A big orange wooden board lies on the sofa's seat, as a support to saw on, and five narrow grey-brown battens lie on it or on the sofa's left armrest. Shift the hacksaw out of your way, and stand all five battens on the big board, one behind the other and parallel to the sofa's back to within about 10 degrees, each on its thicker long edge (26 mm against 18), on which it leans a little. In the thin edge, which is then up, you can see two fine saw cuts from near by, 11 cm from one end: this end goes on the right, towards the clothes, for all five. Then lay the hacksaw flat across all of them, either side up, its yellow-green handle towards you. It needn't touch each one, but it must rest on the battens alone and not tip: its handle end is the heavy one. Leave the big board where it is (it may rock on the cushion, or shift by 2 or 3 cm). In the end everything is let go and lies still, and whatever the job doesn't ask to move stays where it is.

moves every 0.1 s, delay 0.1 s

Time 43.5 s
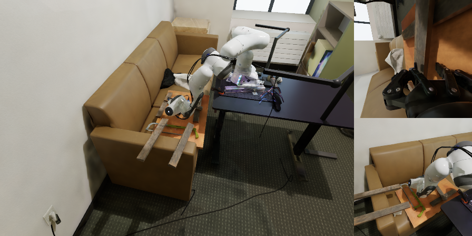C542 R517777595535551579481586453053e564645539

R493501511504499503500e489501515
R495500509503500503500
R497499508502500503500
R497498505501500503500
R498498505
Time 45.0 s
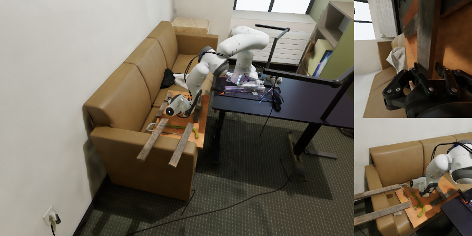C542 R517778601533548581480588456053e560645545

hold
hold
hold
hold
hold
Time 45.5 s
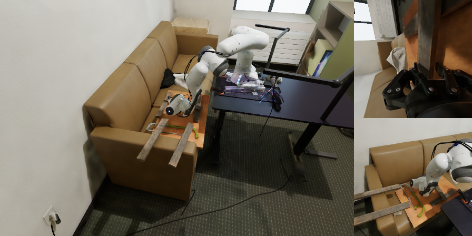C542 R517777601533548581480587456053e559644545

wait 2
R500500500500499501460
R500499501500499502460
R501496503501499501460
R502494504501500501460
R502493506500500501465e496488502
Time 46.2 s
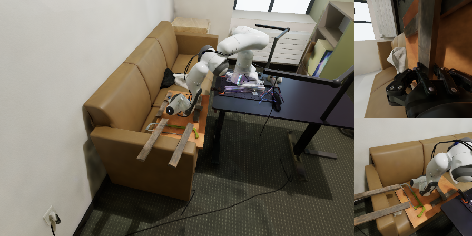C542 R517777602533549581479587456036e559643545

R503490507500500501466e494485502
R503486507500500500467
R504483507500501500469
R503485505500501500472
R503489504500501500475
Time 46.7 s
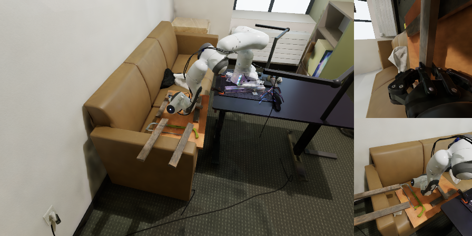C542 R518774603531549581479587456025e558639545

R502491502501501500476
R502493502501501500478
R501494502501501500479
R500494502501501500479
R500494501
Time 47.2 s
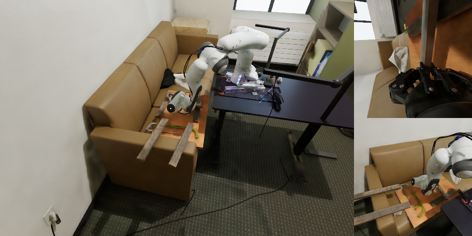C542 R518773603532549581479587456022e558637544

R499495501
R499496501
R500497501
R500498501
hold
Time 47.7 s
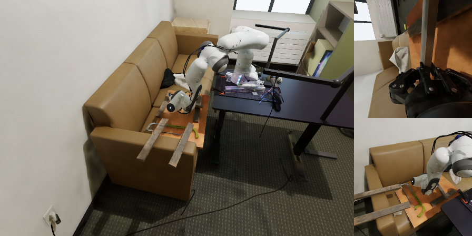C542 R518772604532549581478587456022e558635544

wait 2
R500493500497500501490
R500488500493500503490
R500482499488501506490
R500477499484503508490
R502476500482508509490
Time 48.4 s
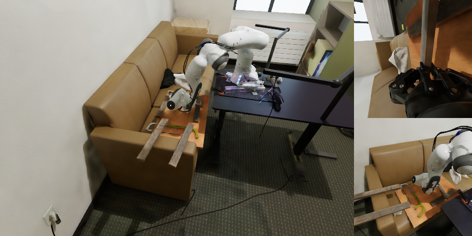C542 R518769603531554578475584451022e557630545

R504478501481512509490
R507485501482516509490
R509493498482520509490
R509499495483522510490
R507503493483522510490
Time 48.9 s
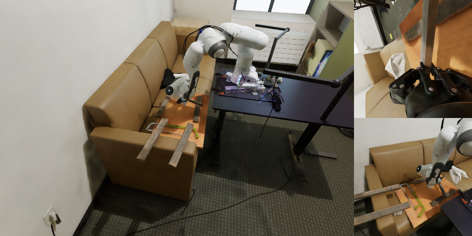C542 R519763605536570561458571443022e553613552

R505503493484522511490
R503503493485522512490
R502502494486522513490
R501501495487523514490
R501500495488523515490
